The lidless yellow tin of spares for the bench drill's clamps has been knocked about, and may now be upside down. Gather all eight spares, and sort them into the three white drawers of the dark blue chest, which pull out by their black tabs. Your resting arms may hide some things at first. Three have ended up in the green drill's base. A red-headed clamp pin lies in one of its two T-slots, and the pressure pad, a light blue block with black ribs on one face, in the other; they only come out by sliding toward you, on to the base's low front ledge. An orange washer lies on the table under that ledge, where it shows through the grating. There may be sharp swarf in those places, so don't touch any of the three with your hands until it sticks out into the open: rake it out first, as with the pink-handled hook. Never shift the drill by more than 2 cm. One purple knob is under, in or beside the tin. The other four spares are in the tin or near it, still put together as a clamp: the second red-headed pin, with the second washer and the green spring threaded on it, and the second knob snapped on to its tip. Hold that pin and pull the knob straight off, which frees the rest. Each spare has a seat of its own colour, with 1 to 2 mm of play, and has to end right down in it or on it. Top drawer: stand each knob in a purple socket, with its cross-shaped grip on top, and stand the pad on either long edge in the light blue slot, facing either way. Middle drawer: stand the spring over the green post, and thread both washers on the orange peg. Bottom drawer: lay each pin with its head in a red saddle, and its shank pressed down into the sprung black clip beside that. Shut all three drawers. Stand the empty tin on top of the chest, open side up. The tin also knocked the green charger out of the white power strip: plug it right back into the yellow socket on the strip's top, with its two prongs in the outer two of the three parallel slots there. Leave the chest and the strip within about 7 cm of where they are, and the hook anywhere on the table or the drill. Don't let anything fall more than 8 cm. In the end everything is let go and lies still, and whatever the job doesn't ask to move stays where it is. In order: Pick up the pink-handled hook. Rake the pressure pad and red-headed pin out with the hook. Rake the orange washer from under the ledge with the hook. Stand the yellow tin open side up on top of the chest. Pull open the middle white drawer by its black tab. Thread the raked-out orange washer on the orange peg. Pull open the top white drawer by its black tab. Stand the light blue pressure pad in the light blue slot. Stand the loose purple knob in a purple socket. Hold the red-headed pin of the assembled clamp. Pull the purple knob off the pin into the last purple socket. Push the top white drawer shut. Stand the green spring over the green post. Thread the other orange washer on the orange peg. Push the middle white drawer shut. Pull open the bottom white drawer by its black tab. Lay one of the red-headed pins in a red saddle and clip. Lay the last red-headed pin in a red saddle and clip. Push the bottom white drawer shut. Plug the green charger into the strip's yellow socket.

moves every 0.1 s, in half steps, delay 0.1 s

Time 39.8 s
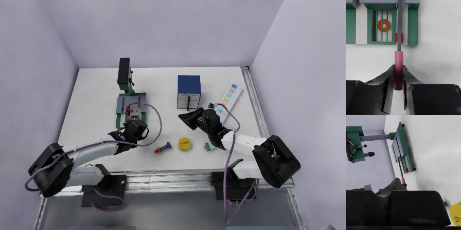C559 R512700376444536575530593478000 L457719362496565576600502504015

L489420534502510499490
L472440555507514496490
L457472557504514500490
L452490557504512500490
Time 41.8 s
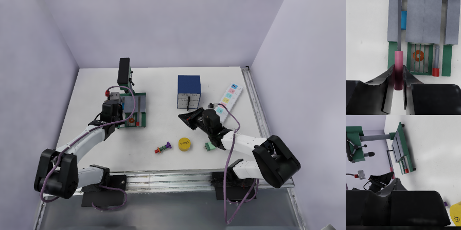C559 R512700376444536575530593478000 L433714379493565576600501508015

L506488519506506499490
L505490518506506499490
L505490518505506497490
L504490516505506497490
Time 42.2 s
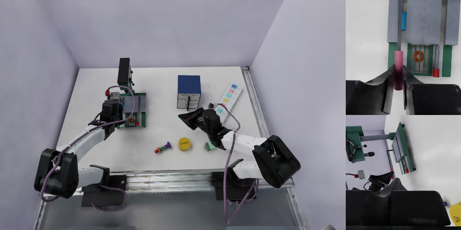C559 R512700376444536575530593478000 L433713380494564577600501507015

L503490514503504498490
L503490510
L502490508
L501490506
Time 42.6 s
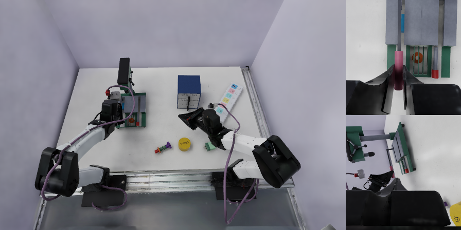C559 R512700376444536575530593478000 L434714381496564577600500505015

L501490506
L500492504
L499494503
hold
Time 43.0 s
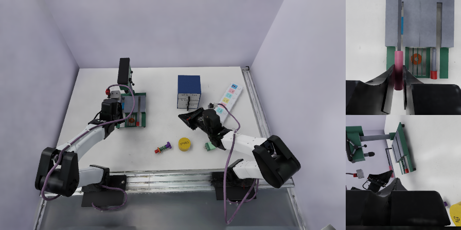C559 R512700376444536575530593478000 L434712381496563578600500505015

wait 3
L500508504503500501490
L502512508
L504522507
L503532501
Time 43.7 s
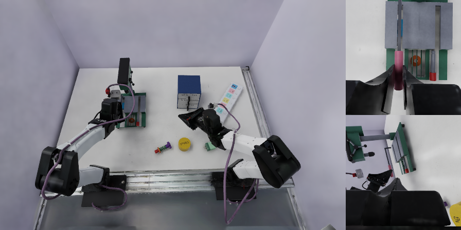C559 R512700376444536575530593478000 L434712383496562579600500505015

L502534496
L500538488
L498540485495500503490
L500540484495500503490
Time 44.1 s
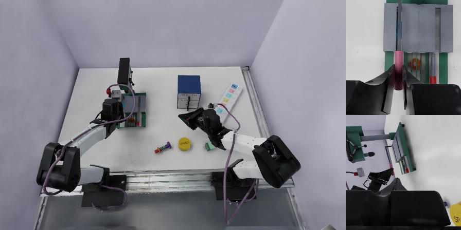C559 R512700376444536575530593478000 L434714384497560580600499505015

L500542484493500504490
L499540482493500504490
L498536480495500503490
L496528481
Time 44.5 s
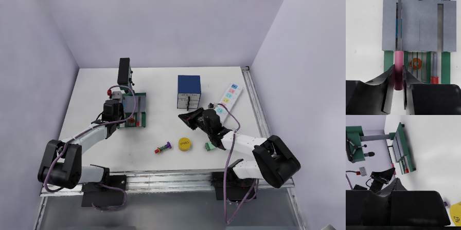C559 R512700376444536575530593478000 L434717384496561579600500505015

L497524483
L498522485
L498522485
L499522482
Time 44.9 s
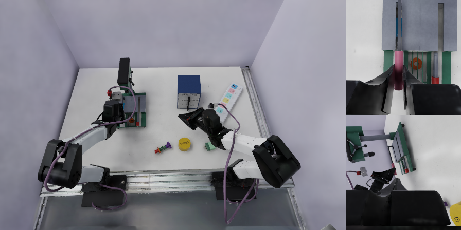C559 R512700376444536575530593478000 L434717384496561579600499505015

L498520485495500503490
L499514489
L498504497
L499502498
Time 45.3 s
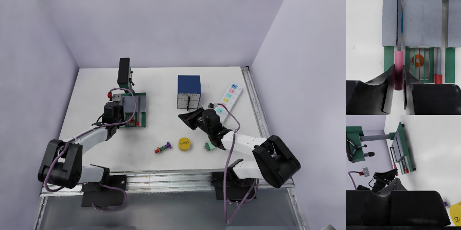C559 R512700376444536575530593478000 L434720382496562578600500505015

hold
hold
L502504487
L501506477
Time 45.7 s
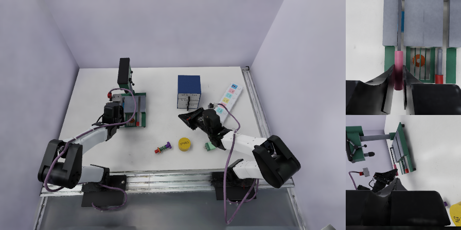C559 R512700376444536575530593478000 L434720382495562578600501506015

L500508468497500499490
L501506461
L500506456
L500508452495498499490
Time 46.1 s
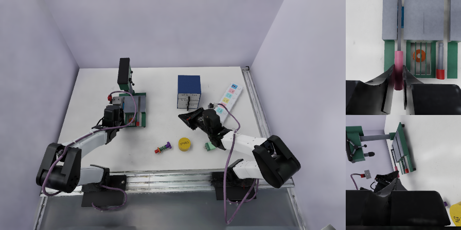C559 R512700376444536575530593478000 L434721378496562578600501504015

L498508448495496499490
L498508448493496499490
L498508444493494499490
L498508444493494499490
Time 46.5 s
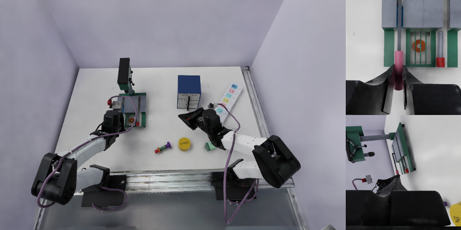C559 R512700376444536575530593478000 L434721372496562579600502504015

L497510442492494498490
L494512441490494499490
L492514442490494499490
L493514444491494500490
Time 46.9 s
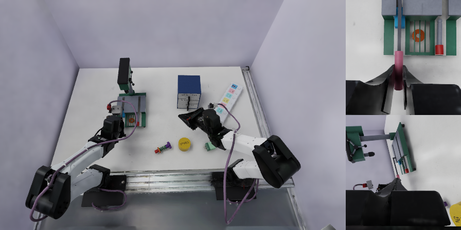C559 R512700376444536575530593478000 L435720365496562579600501504015

L492516454491494500490
L492514458491494500490
L493512463491494500490
L493510463493496499490
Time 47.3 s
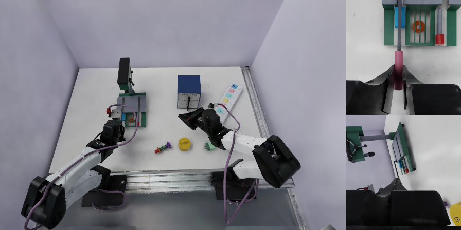C559 R512700376444536575530593478000 L435721360495562578600502505015

L494510469493496499490
L495510471493496499490
L496510472494496501490
L498508469
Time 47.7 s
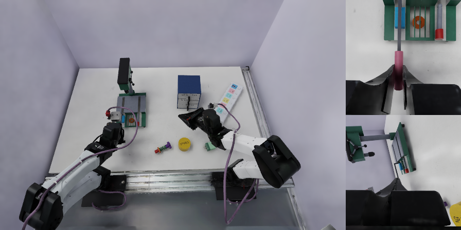C559 R512700376444536575530593478000 L436720357496562578600501504015

L497506470497496499490
L493508476495496499490
L490512483493494499490
L489512485492494502490
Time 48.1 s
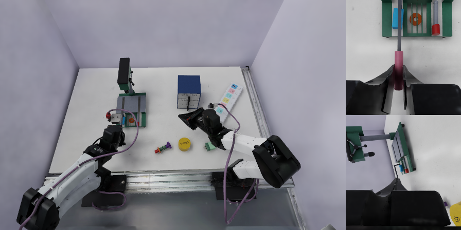C559 R512700376444536575530593478000 L437719355498560580600500503015

L493512488494496501490
L491510489494496501490
L492508491496496500490
L496506493
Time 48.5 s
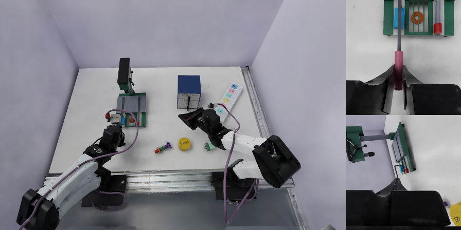C559 R512700376444536575530593478000 L436720354496562579600501504015

L498504497
hold
hold
hold
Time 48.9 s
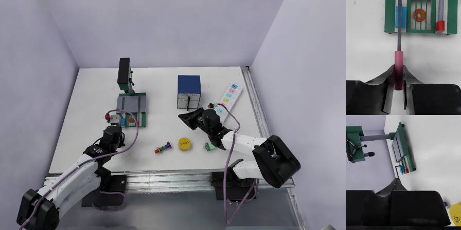C559 R512700376444536575530593478000 L435721354495562578600501506015

L497486506497500499490
L496472514495500499490
L498440513496500498490
L502410512498500497490
L536404519507498489490
L560420521511494482490
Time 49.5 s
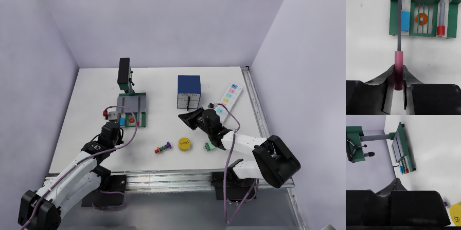C559 R512700376444536575530593478000 L435712356493563577600500509015

L579440522512488477490
L587460527513484474490
L586466534517478470490
L589468539522474467490
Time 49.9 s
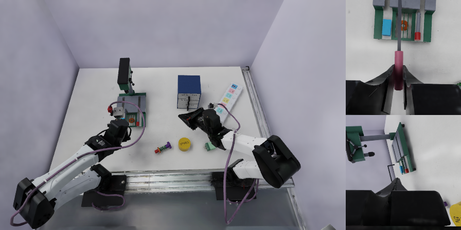C559 R512700376444536575530593478000 L447709356497563578599493510015

L569462541523478468490
L577462546525478467490
L582462547528478464490
L599472549528478464490
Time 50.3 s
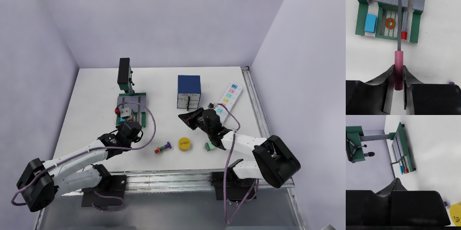C559 R512700376444536575530593478000 L456711359496560580597484517015

L583468540525484467490
L579476542522480467490
L584472547525480463490
L600486547525480463490
